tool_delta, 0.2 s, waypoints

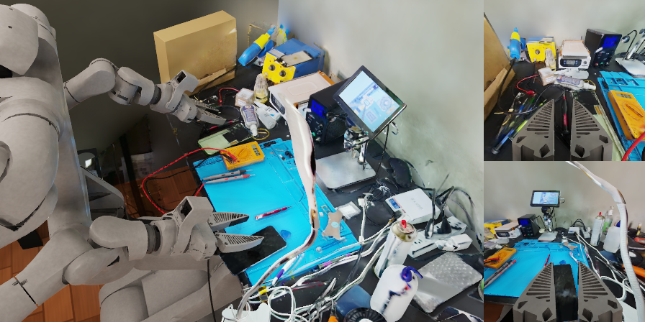R 19 812 595, 80 44 41, 46 0 -89, 59. L -76 878 1086, 69 62 37, 47 0 -88, 41. Camera 920, 0 70 71, 100 0 0

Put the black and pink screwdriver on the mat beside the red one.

R500500500500500500501 L498500506501500499492
